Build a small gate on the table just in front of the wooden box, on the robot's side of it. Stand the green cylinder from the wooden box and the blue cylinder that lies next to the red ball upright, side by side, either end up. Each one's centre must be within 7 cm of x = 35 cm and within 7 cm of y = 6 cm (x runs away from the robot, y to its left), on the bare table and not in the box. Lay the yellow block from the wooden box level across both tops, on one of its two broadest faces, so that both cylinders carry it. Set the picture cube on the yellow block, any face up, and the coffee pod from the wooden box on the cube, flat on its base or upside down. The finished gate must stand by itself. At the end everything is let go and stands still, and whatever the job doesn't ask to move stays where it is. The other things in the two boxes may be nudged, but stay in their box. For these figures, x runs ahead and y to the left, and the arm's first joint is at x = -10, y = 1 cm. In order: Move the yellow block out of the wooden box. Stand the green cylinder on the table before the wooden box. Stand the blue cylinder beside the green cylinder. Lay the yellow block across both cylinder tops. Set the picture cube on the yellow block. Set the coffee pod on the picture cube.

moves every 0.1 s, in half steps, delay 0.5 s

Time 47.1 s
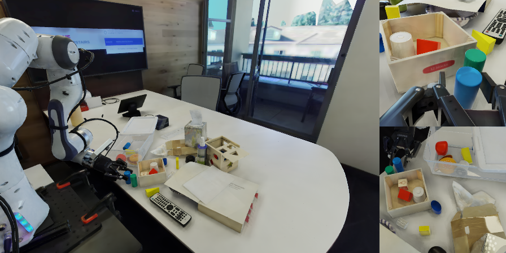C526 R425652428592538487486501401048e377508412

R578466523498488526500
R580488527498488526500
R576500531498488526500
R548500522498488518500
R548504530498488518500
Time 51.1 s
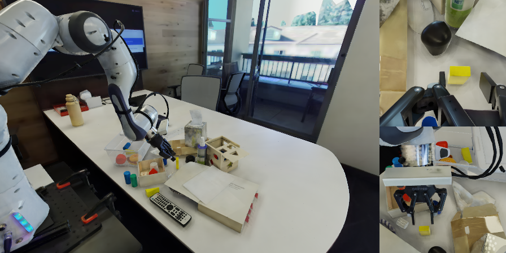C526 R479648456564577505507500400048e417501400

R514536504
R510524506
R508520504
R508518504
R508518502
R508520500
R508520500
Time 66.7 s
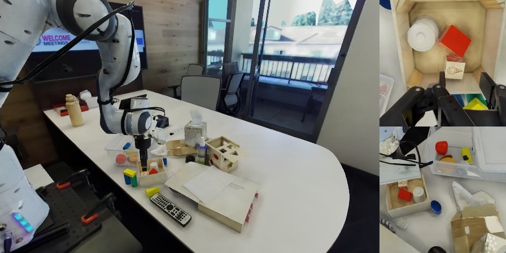C526 R443648433496600498524499403048e434488375

R500544516
R500538516
R500538512
R498538510
R498534510
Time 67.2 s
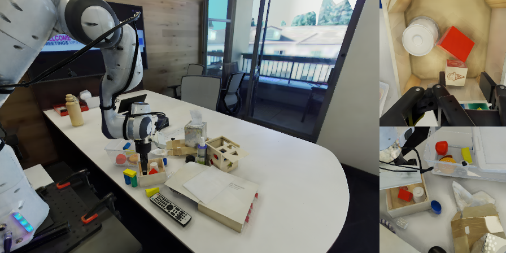C526 R443653433496600498524499403048e435491377

R500528512
R502524512
R502522512
R502522512
R502522512
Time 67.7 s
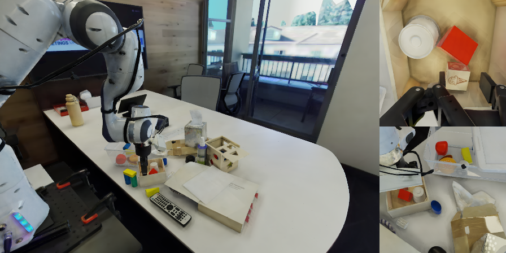C526 R442656433495600498524499403048e436494379

R502520512
R500514508
R500508506
hold
hold
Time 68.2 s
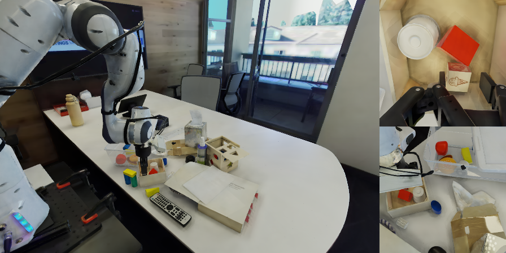C526 R442658433495600498524499403048e436495380

R500494500
R500494498
R498494498
R498494498
R498494498
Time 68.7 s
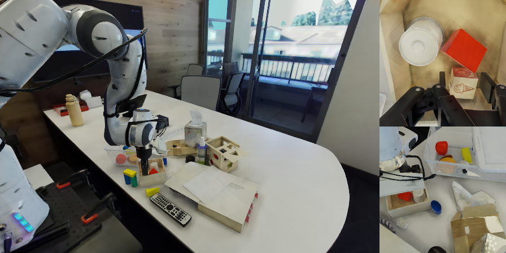C526 R442660434495600499524500403048e437498381

R498494498
R498494498
R498494498
R498494498500500500460
R498496498500500500460
R498496498500500500460
R498496496500502502465
R498498496498502502471
R498498496500500502471
R500498496498500502471
R500500496
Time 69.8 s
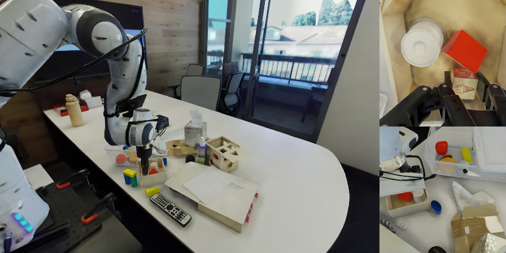C526 R442660435495600499524500403030e437498380

R502500496
R502500496
hold
R496474496
R492446494
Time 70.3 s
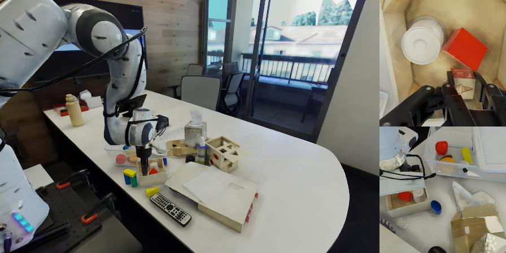C526 R442659435494600499524500403030e437497380

R494408498500502500490
R496380500
R496372494500518498490
R492376484500530498490
R482408470498542498490
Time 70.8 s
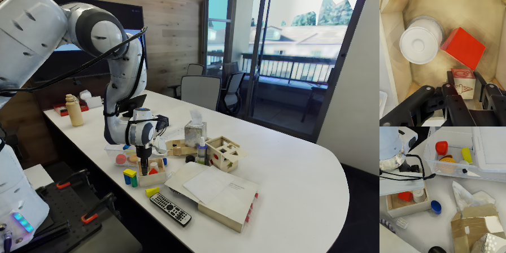C526 R442658434494600498523500403030e437494378

R472438462498548498490
R464468460498552498490
R458484464500554500490
R458494472504556498490
R460498474504556498490
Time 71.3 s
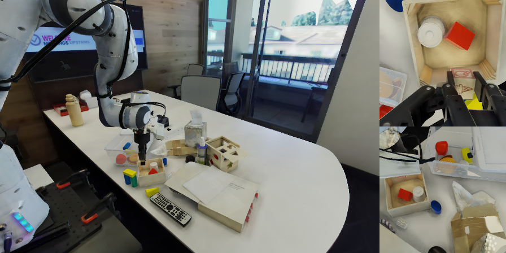C526 R441637435494600500511501401030e432482370

R464504480504556496490
R470506488504556496490
R482502500504540494490
R492508506504526496490
R500512510506516496490
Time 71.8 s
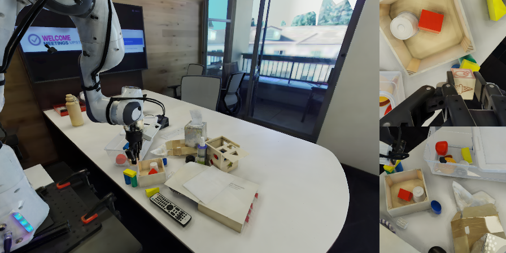C526 R433634426493600499479498402030e425474367

R506516510506512496490
R504520512506510496490
R502524514504508498490
R500528516504506498490
R500530516506506498490
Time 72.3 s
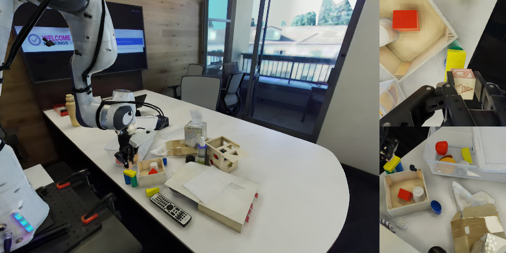C526 R428636423494600500458497409030e421473370

R502528518506506498490
R504522518506504500490
R504518518
R508514520506502498490
R508514520506502498490
